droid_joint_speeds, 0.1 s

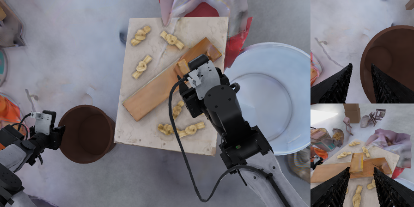R joints 29 111 59 21 -6 3, 447 35 529, 70 49 -51, 53 -85 -8, 53. L joints 52 171 94 -1 26 59, 331 526 157, 46 -14 -88, -19 -98 6, 44. Camera 299 -6 1300, 10 16 -98, 2 -99 -16

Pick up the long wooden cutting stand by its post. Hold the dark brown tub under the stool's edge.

[0.00, 0.05, 0.07, -0.02, 0.00, 0.00, 0.44, -0.02, 0.07, 0.04, 0.05, 0.01, -0.03, 0.58]
